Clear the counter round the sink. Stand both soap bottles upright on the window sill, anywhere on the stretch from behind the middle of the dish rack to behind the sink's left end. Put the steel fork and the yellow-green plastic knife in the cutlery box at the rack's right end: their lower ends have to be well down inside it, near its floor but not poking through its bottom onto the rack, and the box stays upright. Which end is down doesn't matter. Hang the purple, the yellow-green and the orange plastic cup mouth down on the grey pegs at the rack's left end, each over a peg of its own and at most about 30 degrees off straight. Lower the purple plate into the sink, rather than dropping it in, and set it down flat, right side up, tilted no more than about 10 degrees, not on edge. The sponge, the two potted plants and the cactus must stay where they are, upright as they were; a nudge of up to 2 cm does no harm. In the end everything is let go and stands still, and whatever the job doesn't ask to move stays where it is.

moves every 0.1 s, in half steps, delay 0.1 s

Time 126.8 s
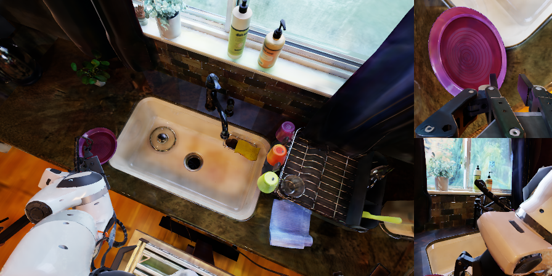C571 R381711290485586548528551418027e458581206

R492536516
R494528513
R494524513
R492522512
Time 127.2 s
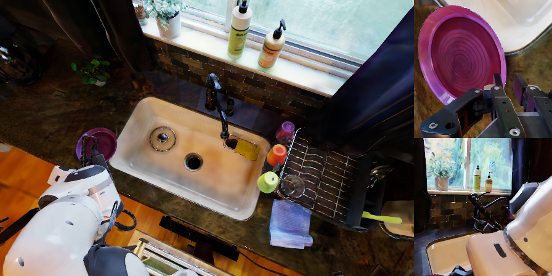C571 R380718293484586548528550418021e454586213

R493520510
R494516508
R494514508
R497510505
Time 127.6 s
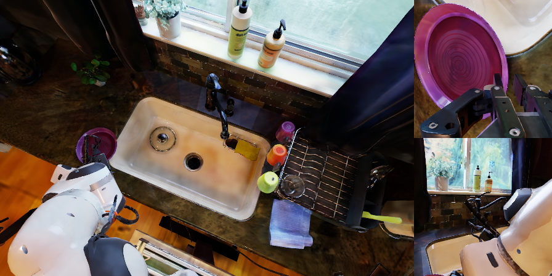C571 R380722295484586548528550418021e452588216

R497510505
R496512507
R496512507
R498508503
